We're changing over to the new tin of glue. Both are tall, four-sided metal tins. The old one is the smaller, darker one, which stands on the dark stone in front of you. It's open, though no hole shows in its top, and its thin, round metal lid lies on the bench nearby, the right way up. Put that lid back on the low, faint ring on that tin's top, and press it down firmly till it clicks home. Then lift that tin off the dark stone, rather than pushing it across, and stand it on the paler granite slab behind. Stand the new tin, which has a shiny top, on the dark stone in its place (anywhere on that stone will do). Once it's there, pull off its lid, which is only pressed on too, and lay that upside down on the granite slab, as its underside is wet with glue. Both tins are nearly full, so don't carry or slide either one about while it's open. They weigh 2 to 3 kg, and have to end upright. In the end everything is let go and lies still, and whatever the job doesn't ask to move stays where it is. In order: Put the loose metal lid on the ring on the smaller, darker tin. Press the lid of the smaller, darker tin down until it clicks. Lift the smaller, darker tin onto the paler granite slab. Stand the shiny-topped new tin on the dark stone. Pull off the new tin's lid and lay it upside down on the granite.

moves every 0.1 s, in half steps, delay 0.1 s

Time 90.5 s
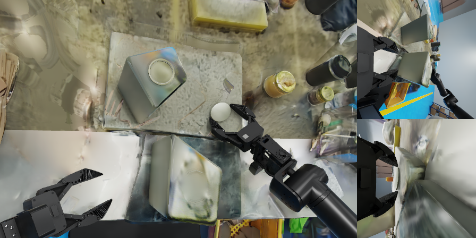C569 R600716306454556569417500445089e668636195 L513676245582547533537500407056e425589169

R504462495
R509440492
R528408484
R545388471
R547408476
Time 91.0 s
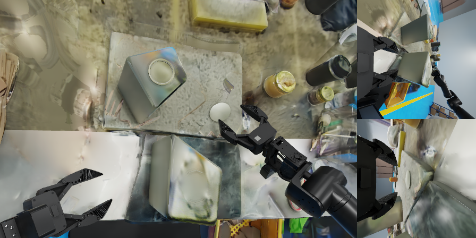C569 R605702303454556569416499445092e676628193 L513676245582547533537500407056e425589169

R537434481
R520470487
R506488499
R496496499
R496496502
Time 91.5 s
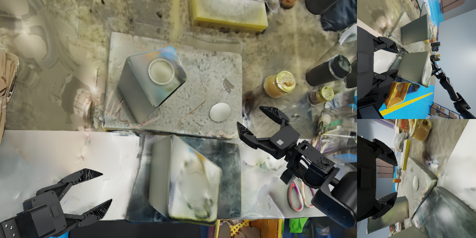C569 R612692299455556569417500445092e684615190 L513676245582547533537500407056e425589169

R496496502
R496496502
R499496502
hold
hold
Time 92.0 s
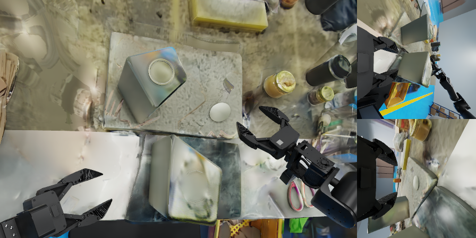C569 R611691299454556569417500445092e684615190 L513676245582547533537500407056e425589169

hold
hold
hold
hold
hold
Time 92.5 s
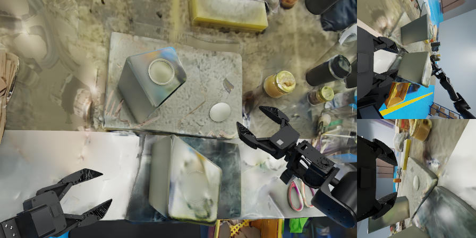C569 R611691299454556569417500445092e684615190 L513676245582547533537500407056e425589169

done
